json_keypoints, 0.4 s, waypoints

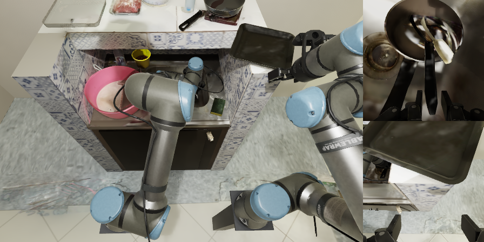R 367 -334 579, 48 2 -88, 3 -100 0, 88. L 703 -72 116, 24 -6 -97, 29 -95 13, 31. Camera -116 42 1085, 53 -2 -85, -2 -100 2
{"right": {"points": [309.6, -336.4, 683.9, 365.6, -280.4, 578.9, 369.0, -387.9, 578.5]}, "left": {"points": [674.8, -64.6, 232.3, 710.8, -95.9, 119.4, 696.1, -48.0, 112.7]}}

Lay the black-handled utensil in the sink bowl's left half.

{"left": {"points": [684.0, -67.2, 194.4, 720.2, -99.1, 81.7, 705.1, -51.7, 74.6]}}
